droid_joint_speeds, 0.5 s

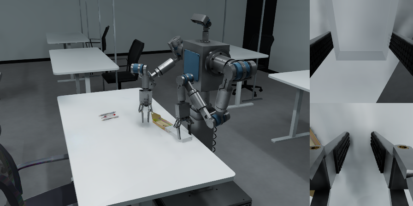R joints 149 -91 -130 -83 42 126 -26, 361 -114 50, 1 -1 -100, 98 -21 1, 31. L joints -86 -110 165 -118 16 145 15, 194 152 20, -4 16 -99, -98 -19 1, 74. Camera 951 1673 861, -32 -88 -34, -94 35 0

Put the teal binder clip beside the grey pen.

[-0.13, -0.20, -0.26, -0.40, 0.19, 0.13, -0.24, 0.65, 0.00, 0.00, 0.00, 0.00, 0.00, 0.00, 0.00, 0.31]
